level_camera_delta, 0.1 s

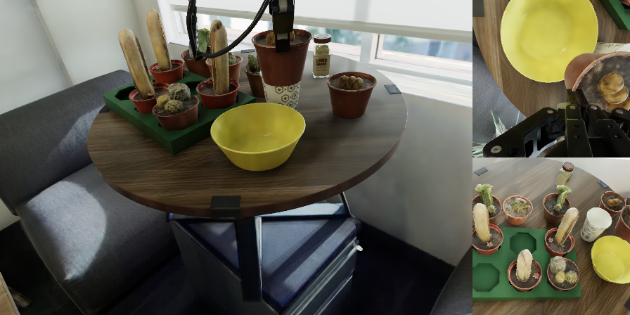R 53 162 505, 2 98 19, 7 -19 98, 4. Camera 379, -7 59 80, 99 11 0

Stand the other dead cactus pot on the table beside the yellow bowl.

R544513495504500501496
